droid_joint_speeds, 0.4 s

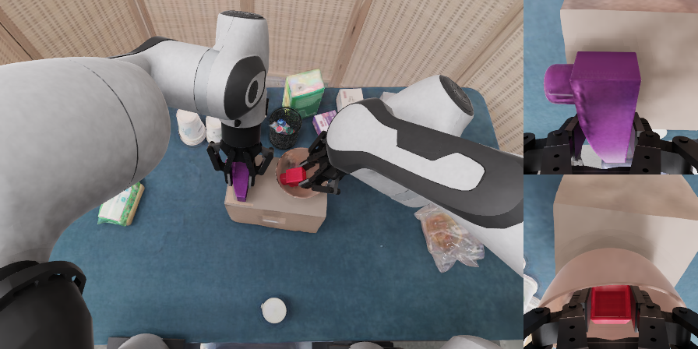R joints 54 -15 -44 -151 31 140 28, 405 -93 198, -4 50 -87, -100 -6 1, 30. L joints -19 10 -4 -122 -9 105 -59, 393 49 189, -48 3 -88, -8 -100 1, 34. Camera 150 0 848, 36 0 -93, 4 -100 1

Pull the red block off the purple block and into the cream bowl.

[0.00, 0.01, 0.00, 0.01, 0.00, -0.01, 0.01, 0.51, 0.00, -0.01, 0.00, -0.01, 0.00, 0.01, 0.00, 0.94]
